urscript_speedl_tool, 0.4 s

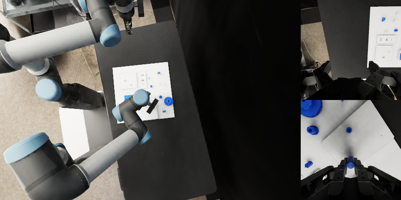R -43 1027 87, 0 100 0, -55 0 -83, 15. L -108 780 461, 0 100 0, 10 0 -100, 85. Camera 1081, 0 100 10, 100 0 0

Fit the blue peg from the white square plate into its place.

speedl(in_tool([0.000, 0.000, -0.020, 0.00, 0.00, 0.00]), a=5) # right
rq_move(255) # right
speedl(in_tool([0.000, 0.000, 0.000, 0.00, 0.00, 0.00]), a=5) # left
rq_move(0) # left
